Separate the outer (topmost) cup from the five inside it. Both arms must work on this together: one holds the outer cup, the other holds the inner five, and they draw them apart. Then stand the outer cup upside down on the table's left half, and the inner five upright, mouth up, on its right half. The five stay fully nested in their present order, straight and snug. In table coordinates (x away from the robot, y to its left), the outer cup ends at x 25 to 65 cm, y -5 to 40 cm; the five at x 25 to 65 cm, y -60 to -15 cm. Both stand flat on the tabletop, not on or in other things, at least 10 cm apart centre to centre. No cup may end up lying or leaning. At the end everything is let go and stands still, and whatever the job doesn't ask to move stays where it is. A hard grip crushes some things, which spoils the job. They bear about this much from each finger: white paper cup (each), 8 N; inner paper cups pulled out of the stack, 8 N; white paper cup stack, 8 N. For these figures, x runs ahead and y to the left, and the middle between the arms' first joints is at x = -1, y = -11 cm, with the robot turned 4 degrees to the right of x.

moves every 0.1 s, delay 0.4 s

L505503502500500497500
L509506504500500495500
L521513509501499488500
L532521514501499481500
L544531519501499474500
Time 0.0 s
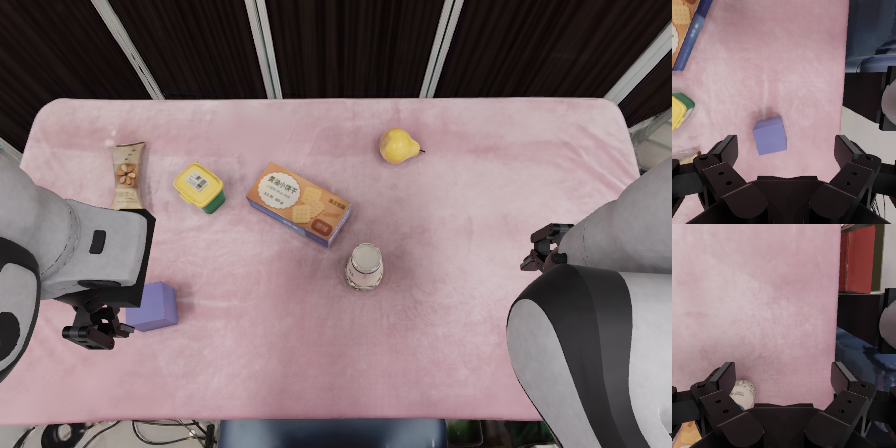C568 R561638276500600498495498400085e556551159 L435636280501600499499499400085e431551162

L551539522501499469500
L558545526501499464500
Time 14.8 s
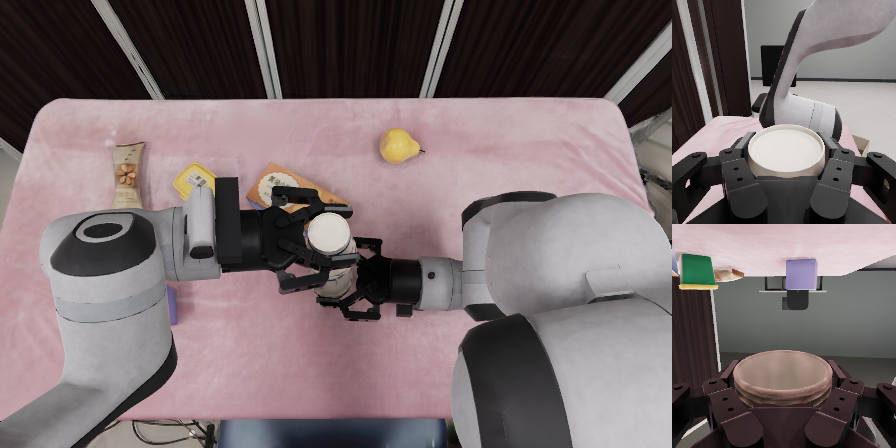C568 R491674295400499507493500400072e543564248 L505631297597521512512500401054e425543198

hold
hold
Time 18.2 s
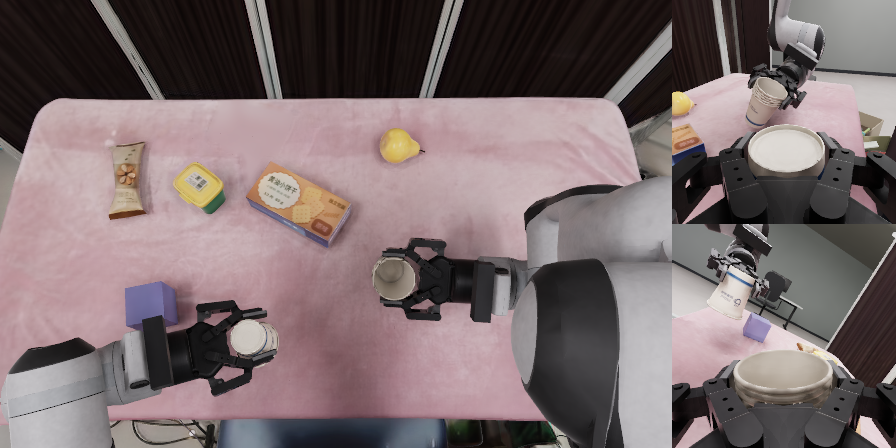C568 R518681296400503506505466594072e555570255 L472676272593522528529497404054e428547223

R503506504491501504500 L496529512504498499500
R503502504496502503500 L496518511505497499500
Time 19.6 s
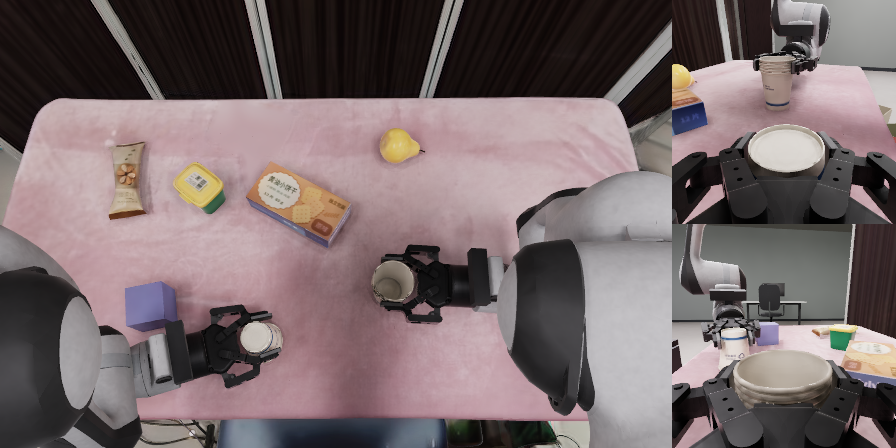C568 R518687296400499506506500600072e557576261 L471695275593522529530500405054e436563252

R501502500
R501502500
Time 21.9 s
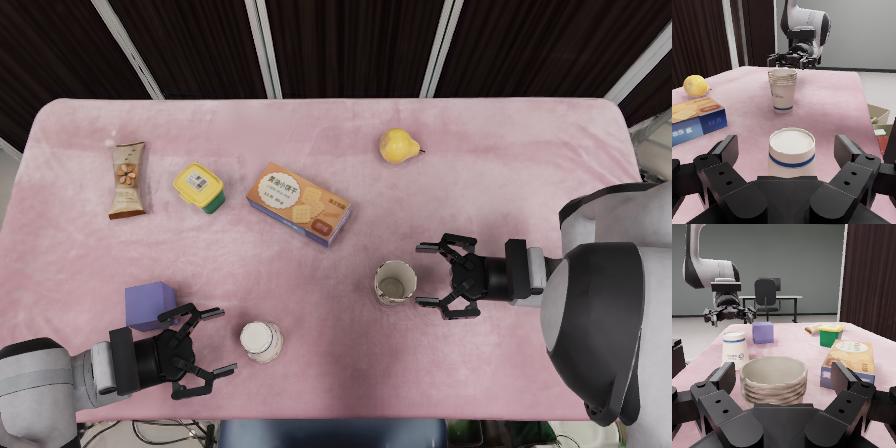C568 R534681297400503509509501600085e563571256 L455683272593521530531501405084e426555240

R495480493501496503500 L499498492
R495480493501496503500 L499498492
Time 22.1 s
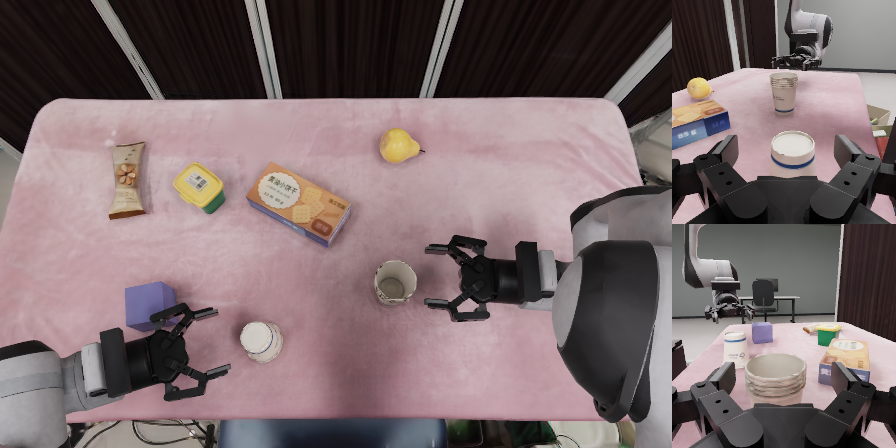C568 R536680297400503510510501600085e564571256 L454682272593521531531501405084e425554238

R496483495501497503500 L499497494
R497487497 L500497497
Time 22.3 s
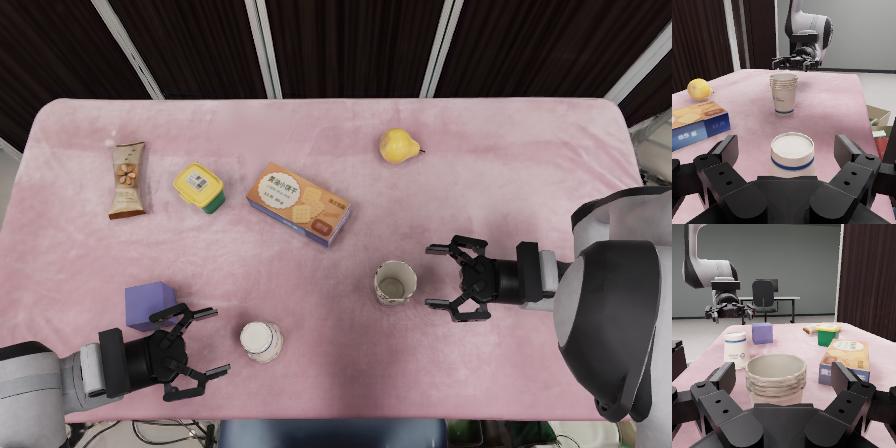C568 R536680297400503509509501600085e564571256 L454681272593520531531501405084e425553237

R498492498 L500498499
R499497498
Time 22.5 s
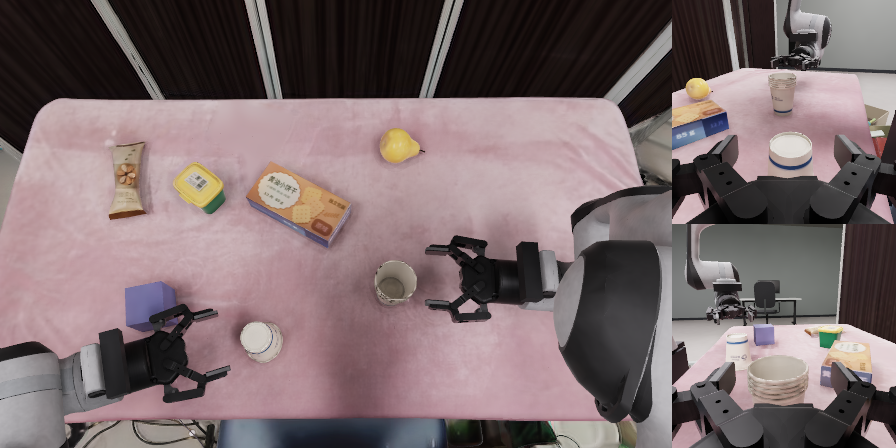C568 R535679296400501507507501600085e564570256 L454682270593521530530500405084e425553237

R499500498
R499501498
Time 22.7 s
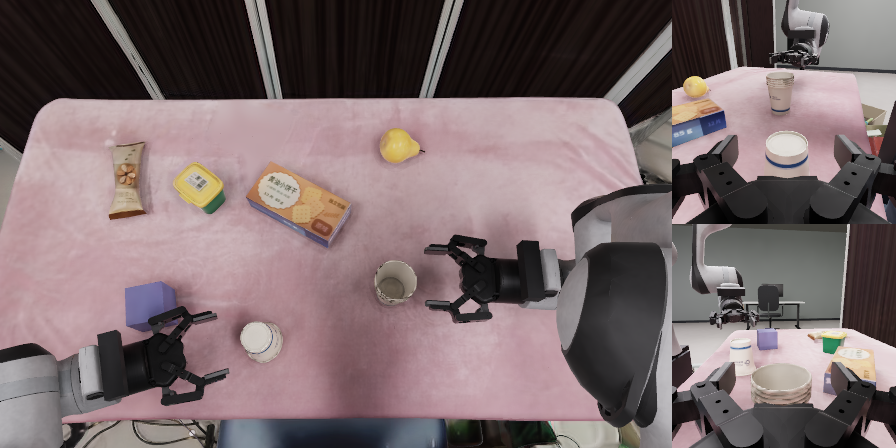C568 R535676296400500506506500600085e564570255 L453681270593522529530500405084e424552235

R500502498
hold
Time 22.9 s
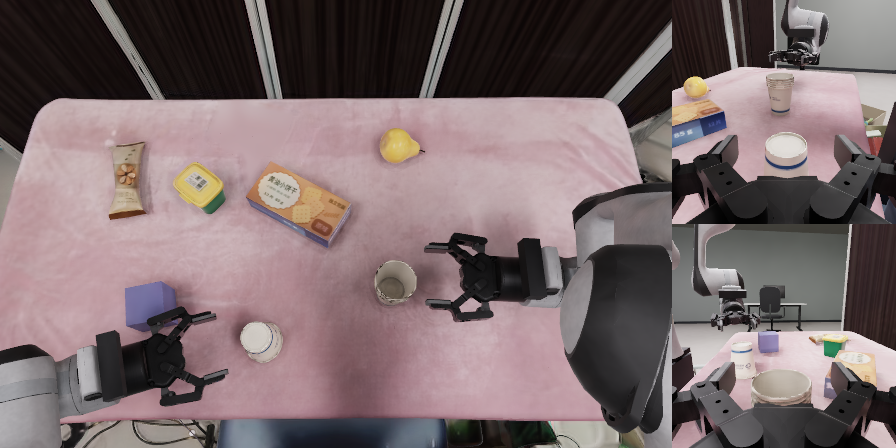C568 R535675296400500505505500600085e564569254 L453680270593521530530500405084e424552234

hold
hold
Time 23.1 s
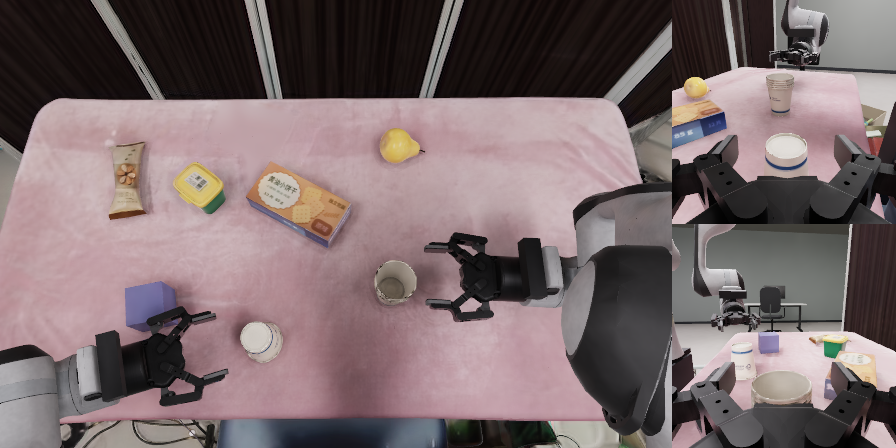C568 R535675295400499505505500600085e564569254 L453680270593521530530500405084e424552234

hold
hold
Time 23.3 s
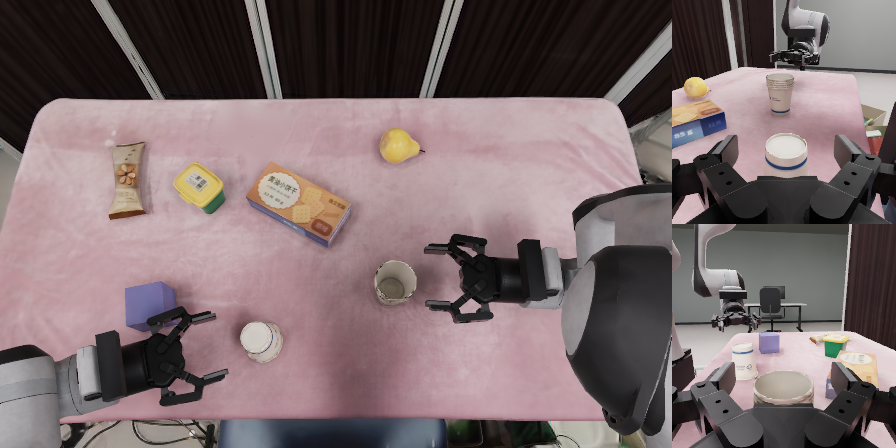C568 R534675295400499506506501600085e564569254 L453680270593521530530500405084e424552234

hold
hold
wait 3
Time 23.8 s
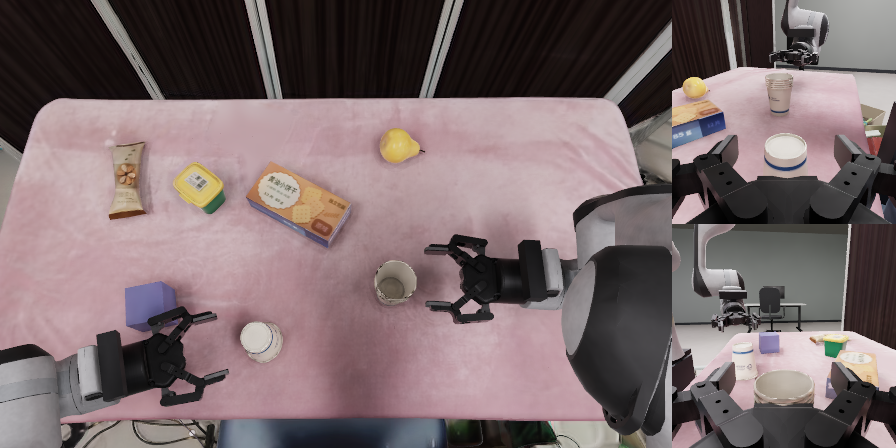C568 R535675295400499506506501600085e564569254 L454681269593522529530500405084e424552235

hold
hold
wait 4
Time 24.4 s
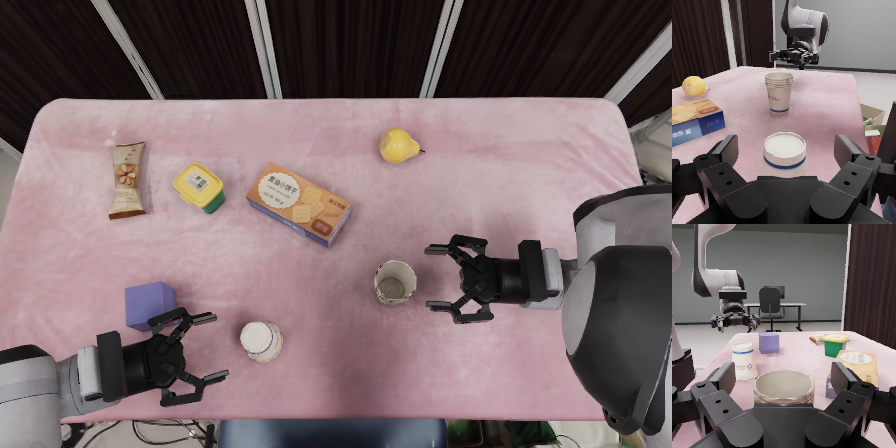C568 R535675295400499506506501600085e564569254 L454681269593522529530499405084e424552235

hold
hold
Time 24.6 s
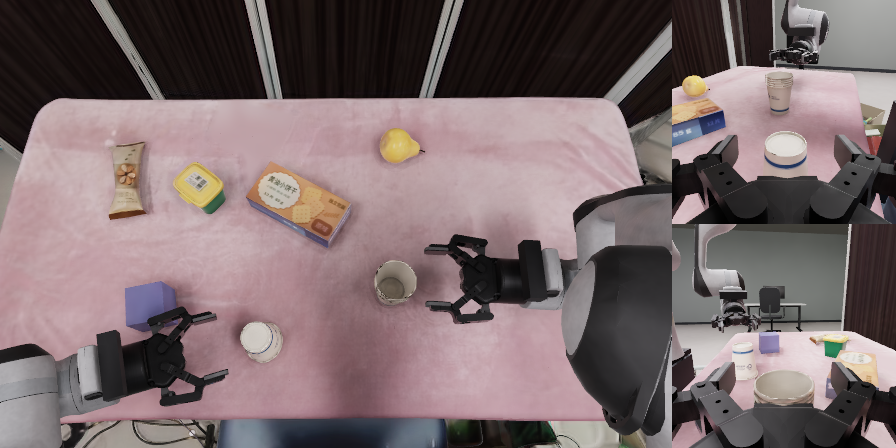C568 R535675295400499506506500600085e564569254 L453681270593522529530500405084e424552235

done
